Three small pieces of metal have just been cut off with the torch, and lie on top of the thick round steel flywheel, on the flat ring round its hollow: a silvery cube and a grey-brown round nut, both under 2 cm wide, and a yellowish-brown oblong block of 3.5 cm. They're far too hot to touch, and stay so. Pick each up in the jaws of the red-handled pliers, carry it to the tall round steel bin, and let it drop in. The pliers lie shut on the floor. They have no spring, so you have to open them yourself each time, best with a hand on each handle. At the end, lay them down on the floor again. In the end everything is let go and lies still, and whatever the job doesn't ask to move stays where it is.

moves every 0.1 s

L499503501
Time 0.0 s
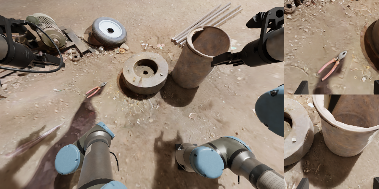C565 R579582326498588548600501501087 L400585329503589545600497499087

L495511504500503500500
L489523509499507500500
L483537513499510499500
L480548515499513499500
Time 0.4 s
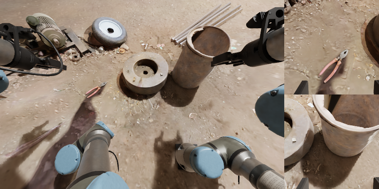C565 R579582326498588548600501501087 L396594332507589544599496491087

L477558514500515498500
L477565513500517498500
L477571510502518498500
L481574506503519498500
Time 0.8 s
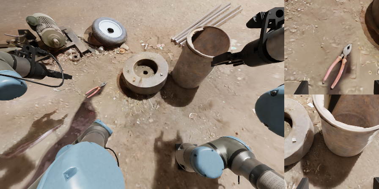C565 R579582326498588548600501501087 L388618336519589542595495470087

L484575501505519498500
L489574498506519497500
L494571495507518497500
L498566492508517498500
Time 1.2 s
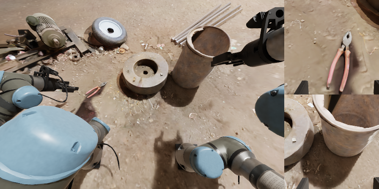C565 R579582326498588548600501501087 L384644336531585543585495448087

L503558490509514499500
L505551489509513499500
L507542491508511499500
L507533492507509499500
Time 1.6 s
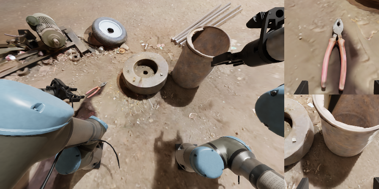C565 R579582326498588548600501501087 L386662332539579546576500435087

L507523494506506499500
L505514496504503499500
L502506498
hold
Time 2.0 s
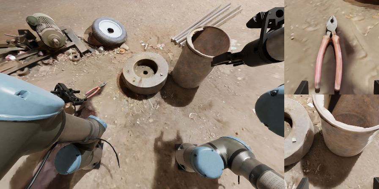C565 R579582326498588548600501501087 L387667331542577548573503432087

hold
hold
hold
L503502503500500500460
L506505507500500500460
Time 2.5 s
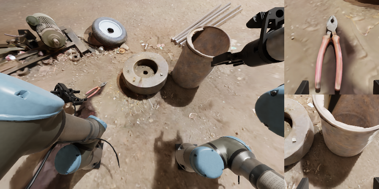C565 R579582326498588548600501501087 L388667331542577548573503432079

L510507510500500500460
L511508510500500500460
L512508510500500500470
L511508510499500499482
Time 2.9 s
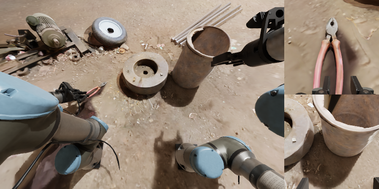C565 R579582326498588548600501501087 L391670335542577548573503432029

L507505507
L506504507
L506504507
L507505507
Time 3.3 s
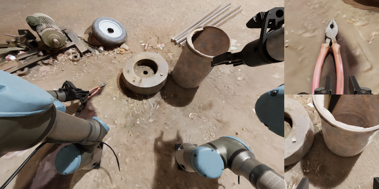C565 R579582326498588548600501501087 L393671338542577548573502432026

L507505506
L506505505
L507506506
L505505504
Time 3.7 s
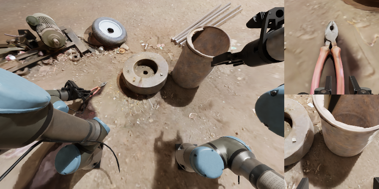C565 R579582326498588548600501501087 L395673339542577548573502432026

L505505504
L503505503
L504506503
L503505502
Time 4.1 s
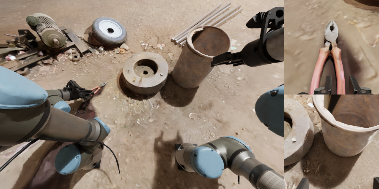C565 R579582326498588548600501501087 L396675341542577548573502432026

L503504502
L502504502
L502504501
L502504501
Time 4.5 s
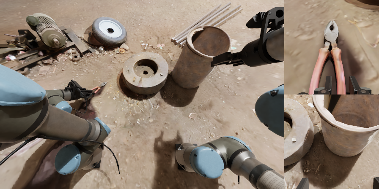C565 R579582326498588548600501501087 L397676341542577548573502432026

L502503500
L502503501
L502503500
L501504501
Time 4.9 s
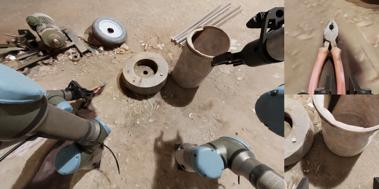C565 R579582326498588548600501501087 L397677341542577548573502432026

L501503500
L501502500
L501502500
L501503501
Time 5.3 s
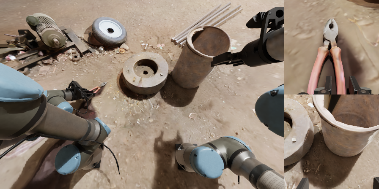C565 R579582326498588548600501501087 L397678341542577548573502432026

L501503501
L501502500
L501502500
L501503500
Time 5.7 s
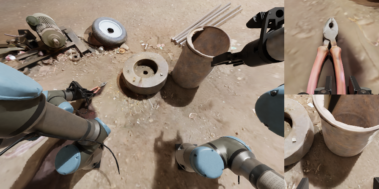C565 R579582326498588548600501501087 L397679342542577548573502432026

L501502501
hold
L501501500
hold
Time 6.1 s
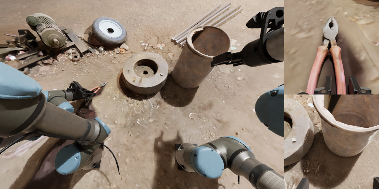C565 R579582326498588548600501501087 L398679342542577548573502432026

hold
L501500500500499500473
L501500500500499500473
L500500500500500500475
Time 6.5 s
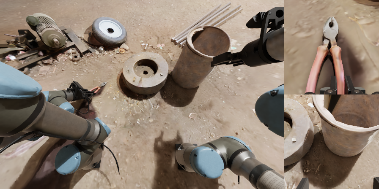C565 R579582326498588548600501501087 L398679342542577548574502433014

L500500500500501500486
L500500500500500500486
L500500501500499500486
hold
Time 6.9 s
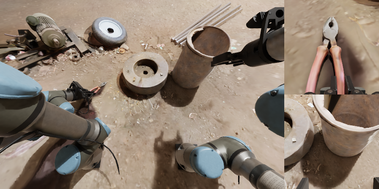C565 R579582326498588548600501501087 L398679342542577548574502433014

hold
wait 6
L499497499
L499495499
L497489499
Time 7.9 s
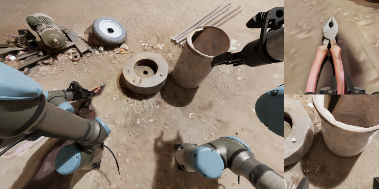C565 R579582326498588548600501501087 L398678342542577548574501432014

L497486499
L496483499
L496484498
L495484499
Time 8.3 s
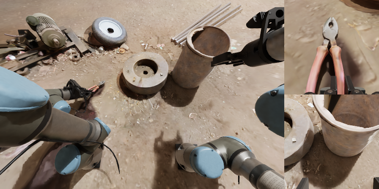C565 R579582326498588548600501501087 L397673341542577548574502432014

L495483498
L497489499
L498495499
hold
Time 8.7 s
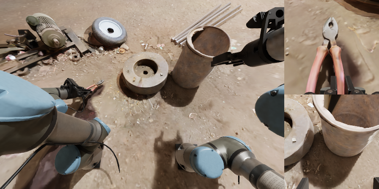C565 R579582326498588548600501501087 L396669341542577548574502432014

hold
L500500500500501500490
L500499501500503501490
L501498503501505502490
L501496506502507503490
L502495508504509503490
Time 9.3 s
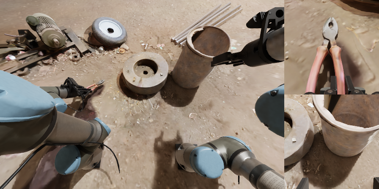C565 R579582326498588548600501501087 L396669342543577546569505428014

L502493510505512504490
L504492511506515505490
L504491513506517506490
L505490514507519506490
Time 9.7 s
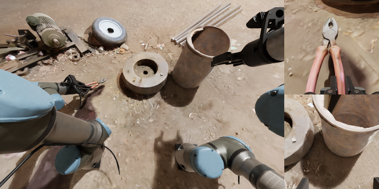C565 R579582326498588548600501501087 L397666346547577544554514417014

L505489516508520506490
L507488517509522506490
L508486519510523507490
L510485519510525507490
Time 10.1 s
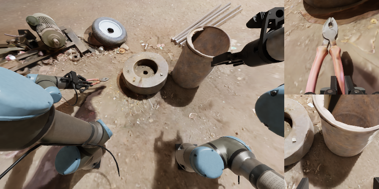C565 R579582326498588548600501501087 L399661353552576539528527408014

L511484520511526508490
L513484521512528508490
L515483522513529508490
L516482522514530507490
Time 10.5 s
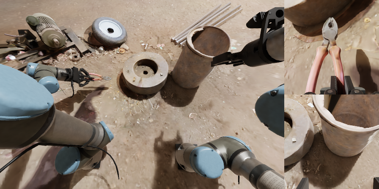C565 R579582326498588548600501501087 L403655360556577531492542410014

L518481522515530506490
L520480522516531506490
L522479522516531506490
L523479522516531506490
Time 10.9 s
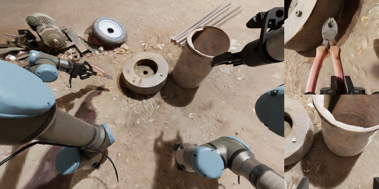C565 R579582326498588548600501501087 L410648369561576523457556430014

L525479521517531505490
L527478521517532504490
L528477520518532504490
L529477519518532503490
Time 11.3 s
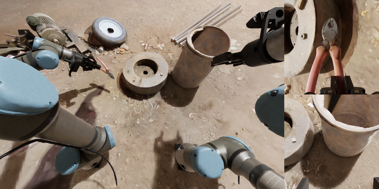C565 R579582326498588548600501501087 L420640376564576515432564465014

L531478517518531503490
L532477516518531502490
L533478515517530501490
L532478513517530500490
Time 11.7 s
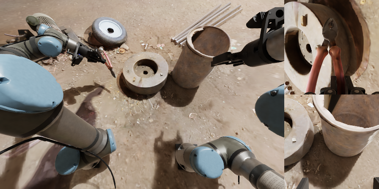C565 R579582326498588548600501501087 L431632382566575507425566508014

L533478512517529500490
L533478510517528500490
L534479509517527499490
L533481507516526498490
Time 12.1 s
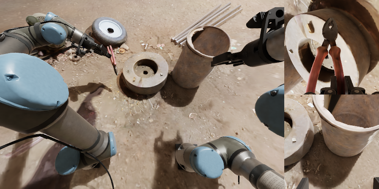C565 R579582326498588548600501501087 L443624386567574499435560547014

L532481506515525498490
L530482505514523498490
L529483504514522498490
L527484502513520497490
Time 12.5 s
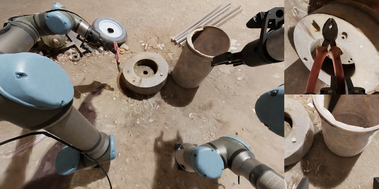C565 R579582326498588548600501501087 L454618388568573493454550573014

L526485501512519497490
L524486500510517497490
L522488500509515498490
L519490500508513498490
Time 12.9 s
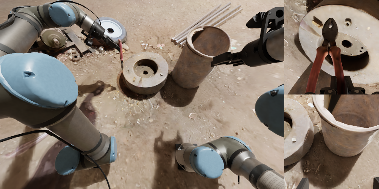C565 R579582326498588548600501501087 L462613388568572488472541587014

L515492500507511498490
L512494500505509498490
L509495500504506499490
L507497500502503499490
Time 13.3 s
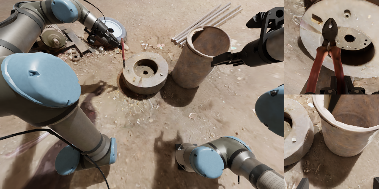C565 R579582326498588548600501501087 L466611388568572485482536592014

L503498499
L502498499
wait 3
R498499501
R493497505498502503500
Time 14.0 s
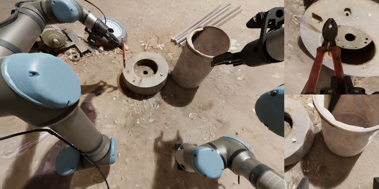C565 R579582327498588548600502501087 L466610388568572485482535592014

R486494510496504506500
R477492516494507509500
R470490521492509511500
R462489526490512514500
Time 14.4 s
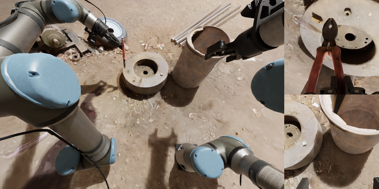C565 R570579332492591541599513491087 L467610387568572485482535592014

R456488531487514516500
R449489534485516516500
R444490538483517516500
R439492540481519516500
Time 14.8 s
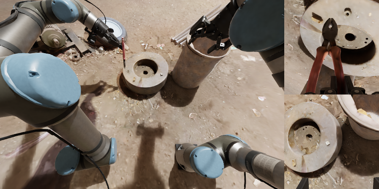C565 R552575345480595526591528468087 L467610387568572485482536592014

R436494542479521516500
R433498543477522516500
R431502543475523514500
R430506542474523513500
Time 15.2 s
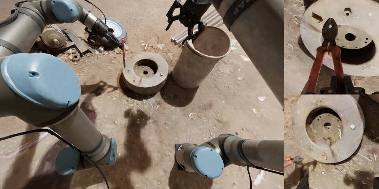C565 R528574360467594506571529436087 L467610387568572485482536592014

R430509541473523511500
R433512539473522509500
R435515537472521507500
R438517533473520506500
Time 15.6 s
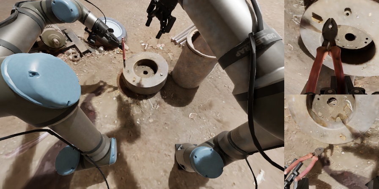C565 R504579373455588485548510413087 L467610387568572485482536592014

R442519530474519504500
R447519526476517503500
R454519523478515502500
R461518518481513501500
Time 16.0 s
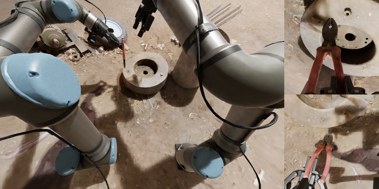C565 R486585382447580471529484405087 L467610387568572485482536592014

R468515514484510500500
R476512510488507500500
R485508507493505500500
R494504503497502500500
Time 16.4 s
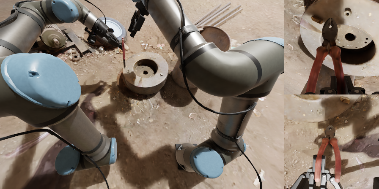C565 R478589386445576465520471406087 L467610387568572485482536592014

R498501501
hold
hold
hold
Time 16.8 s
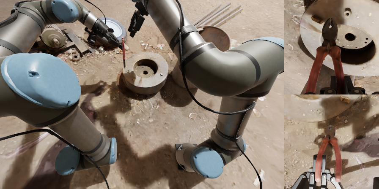C565 R478589386445575465520471406087 L467610387568572485482536592014

R497502500499500500460
R495503499498500500460
R490505497495500499460
R487506495494499499460
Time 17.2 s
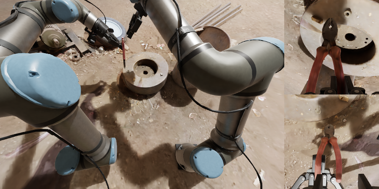C565 R476590385445574462520468408048 L467610387568572485482536592014

R485507495494499499474
R486508495495499499482
R488510494497499500500
R489511493
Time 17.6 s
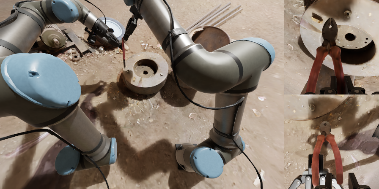C565 R471594384446573457521462410026 L467610387568572485482536592014

R491512492
R491509492
R494507489504501500500
R497504486508501501500
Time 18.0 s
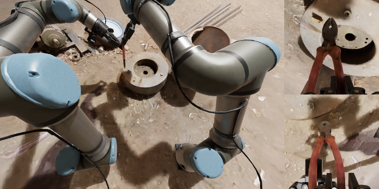C565 R468598381446573459521465409026 L467610387568572485482536592014

R501501483512502502500
R502500484513502502500
R502501484514502502500
R502502485514502502500
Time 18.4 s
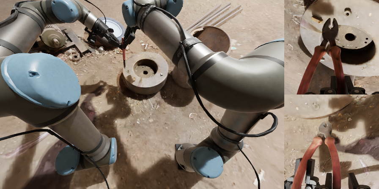C565 R469599375443577473519480404026 L467610387568572485482536592014

R502502490510501502500
R501502491509501502500
R501503492509501502500
R501504489510501501500
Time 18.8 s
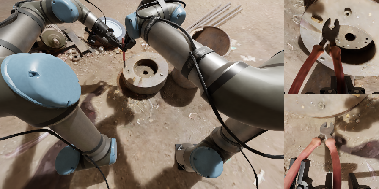C565 R469600372441579483518493402026 L467610387568572485482536592014

R501503491509501501500
R501504492508501501500
R501504493508502502500
R501503494507501501500
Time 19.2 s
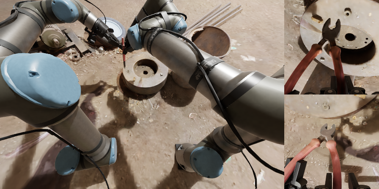C565 R469602370439579492517503401026 L467610387568572485482536592014

R500503494507501501500
R500503495506501501500
R500503495506501501500
R501502496505501501500
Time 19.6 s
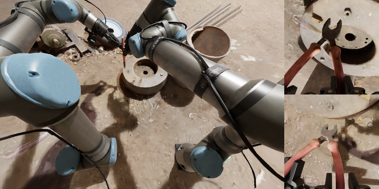C565 R469603368438578499515511402026 L467610387568572485482536592014

R501502496505500501500
R501502496504500501500
R500502497503500500500
R500502497503501500490
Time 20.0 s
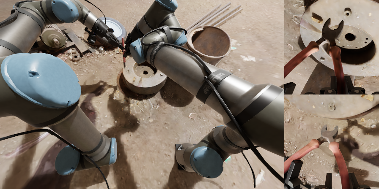C565 R469604367437578503515515402025 L467610387568572485482536592014

R500501498503501500490
R500501497503500501491
R500501498503500501500
R501501497503500501500
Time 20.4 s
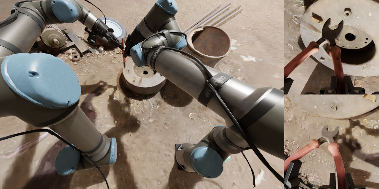C565 R469605367437577506514519403016 L467610387568572485482535592014

R501501497503501500500
R501501497503500500500
R500501497
R500501498503500501500
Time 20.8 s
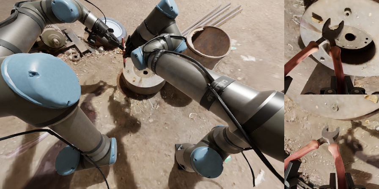C565 R469606366437577508514522403016 L467610387568572485482536592014

R500501497503501501500
R500501497503501501500
R500501497
R500500499
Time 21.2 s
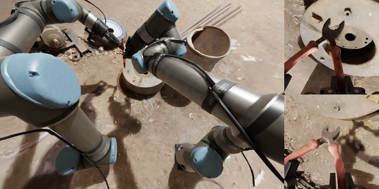C565 R469606365436576511513525404016 L467610387568572485482536592014

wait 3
R502501500501500500500 L500502501
R502503500 L501504501
R505508501502501500500 L504509502
R506512501502501500500 L506513503
